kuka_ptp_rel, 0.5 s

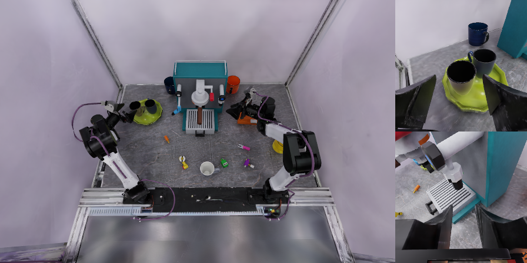R joints 5 94 48 34 -48 2, 413 -134 173, 57 81 -13, 79 -59 -20, 41. L joints 34 119 52 73 62 -1, 461 429 123, 88 -48 5, -48 -88 -5, 83. Camera -171 29 951, 50 1 -87, 0 -100 -1

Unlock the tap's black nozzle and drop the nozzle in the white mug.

R: PTP_REL {A1 -0.25, A2 2.42, A3 1.11, A4 2.91, A5 -1.17, A6 1.64}
R: GRIP(40.5)
L: PTP_REL {A1 0.03, A2 -0.12, A3 0.06, A4 -0.16, A5 0.16, A6 -0.05}
L: GRIP(83.6)
